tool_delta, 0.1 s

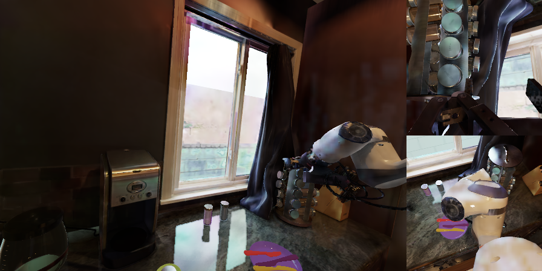R 445 194 719, 8 57 81, -99 -1 11, 68. Camera 528, 1 10 100, 100 -8 0

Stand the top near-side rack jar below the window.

R483469525499498497499
